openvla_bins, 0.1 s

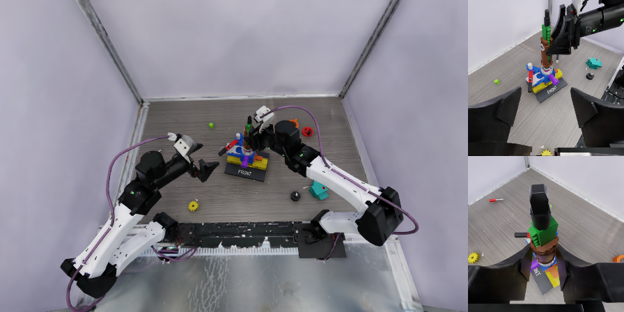R 62 -82 840, -66 -47 59, 72 -62 32, 40. L -89 -6 737, 75 -52 41, 66 65 -38, 89. Camera 956, -3 -49 -87

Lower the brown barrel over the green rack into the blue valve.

128 129 130 127 129 128 0 128 128 128 128 128 128 255
